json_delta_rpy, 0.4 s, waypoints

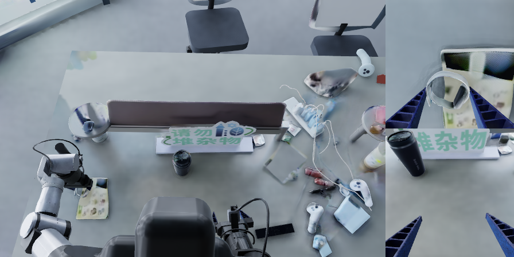R 251 -213 132, 82 14 -55, 15 -99 -2, 103. L 374 436 24, 0 0 -100, 2 -100 0, 67. Camera -23 -46 1301, 49 -2 -87, 0 -100 2

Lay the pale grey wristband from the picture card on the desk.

{"left": {"position": {"x": 1.4, "y": 0.4, "z": 26.7}, "rotation": {"roll": 0.0, "pitch": -0.3, "yaw": 0.1}, "grip": 0.59}}
